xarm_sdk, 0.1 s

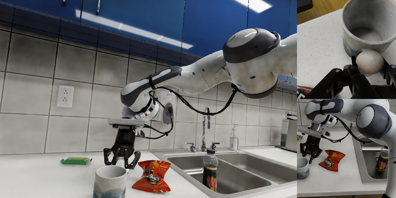R 522 310 55, -61 29 -74, 43 90 0, 38. Camera 31 434 291, 92 -40 6, -40 -91 9
arm.set_servo_cartesian([521.9, 309.6, 55.0, -179.9, -42.4, 154.7])
arm.set_gripper_position(374)

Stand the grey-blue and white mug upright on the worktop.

arm.set_servo_cartesian([521.0, 307.8, 55.0, -179.8, -41.9, 154.7])
arm.set_gripper_position(544)
